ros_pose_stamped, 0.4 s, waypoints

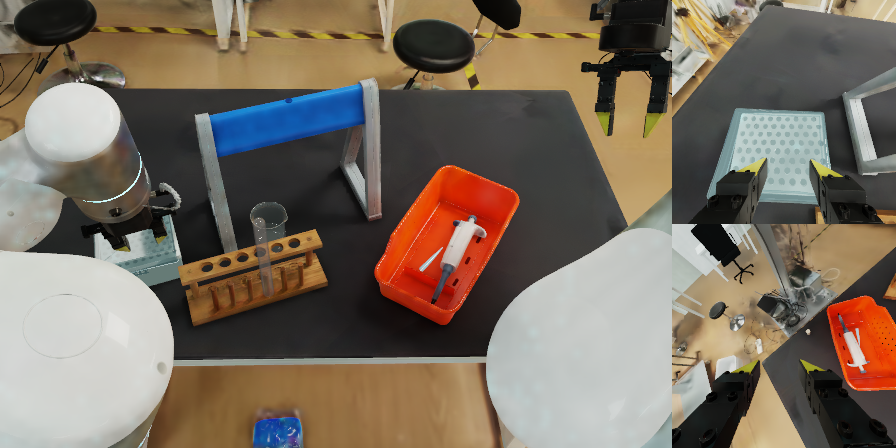R 655 -413 323, -61 1 -79, 53 74 -41, 46. L 641 319 98, 30 10 -95, 32 -95 0, 43. Camera 58 23 856, 63 -3 -78, -3 -100 2
right_pose: {position: {x: 0.6552, y: -0.4127, z: 0.3229}, orientation: {x: -0.341, y: -0.883, z: 0.113, w: 0.302}}
right_gripper: {position: 0.0462}
left_pose: {position: {x: 0.6406, y: 0.3190, z: 0.0983}, orientation: {x: -0.974, y: -0.159, z: -0.157, w: 0.025}}
left_gripper: {position: 0.0429}

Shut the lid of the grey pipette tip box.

right_pose: {position: {x: 0.6553, y: -0.4127, z: 0.3228}, orientation: {x: -0.341, y: -0.883, z: 0.113, w: 0.302}}
right_gripper: {position: 0.0464}
left_pose: {position: {x: 0.6418, y: 0.3183, z: 0.0972}, orientation: {x: -0.974, y: -0.160, z: -0.158, w: 0.024}}
left_gripper: {position: 0.0442}
